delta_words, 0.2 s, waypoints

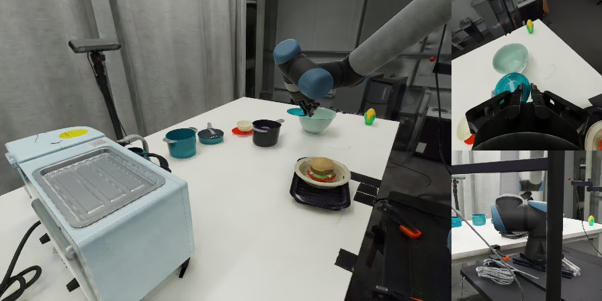R 300 287 859, 45 77 45, 50 20 -85, 16. Camera 435, -1 46 89, 100 3 0

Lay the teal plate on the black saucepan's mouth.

R left 125 down 2 near 3 tipaway 3 ccw 6 tipleft 2 close 2
